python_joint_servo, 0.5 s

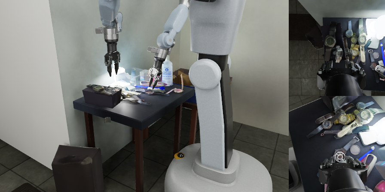R joints 22 52 -104 101 85 -24 13, 381 -102 43, 16 26 -95, 86 -51 0, 38. L joints -37 -57 92 -89 -164 35 -55, 486 146 182, 0 -1 -100, -8 -100 1, 47. Camera -276 1160 592, 45 -80 -40, -87 -49 0
right.servo_j([0.391, 0.914, -1.810, 1.771, 1.479, -0.418, 0.234])
right.gripper.move(0.038)
left.servo_j([-0.649, -0.989, 1.598, -1.552, -2.855, 0.617, -0.953])
left.gripper.move(0.047)

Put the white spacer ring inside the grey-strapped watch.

right.servo_j([0.370, 0.957, -1.794, 1.730, 1.497, -0.417, 0.237])
right.gripper.move(0.034)
left.gripper.move(0.048)
